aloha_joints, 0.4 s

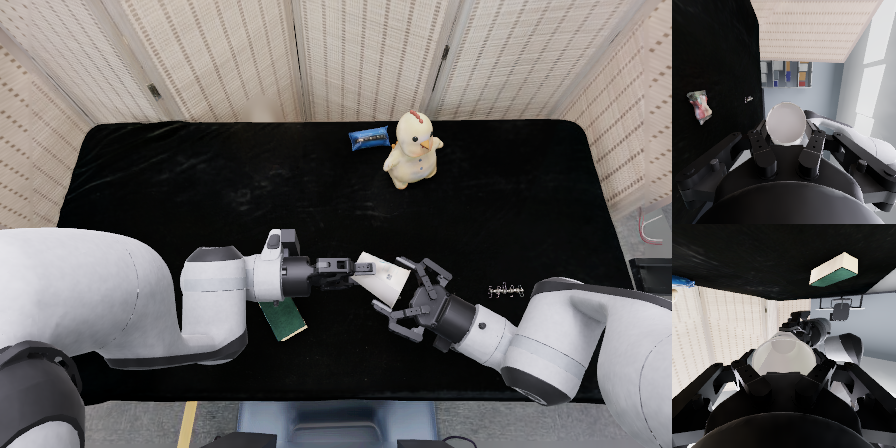R joints -9 7 -2 -163 107 93 -36, 396 -89 190, 48 87 -1, -87 48 0, 85. L joints 7 19 -15 -144 -99 98 29, 409 -51 190, 7 -100 0, 0 0 100, 60. Camera 225 -7 843, 40 2 -92, 3 -100 -1
[0.126, 0.327, -0.261, -2.520, -1.725, 1.706, 0.498, 0.71, -0.159, 0.120, -0.039, -2.851, 1.873, 1.626, -0.624, 1.00]

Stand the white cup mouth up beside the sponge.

[0.127, 0.326, -0.262, -2.521, -1.725, 1.706, 0.499, 0.71, -0.161, 0.128, -0.040, -2.849, 1.872, 1.616, -0.624, 0.82]
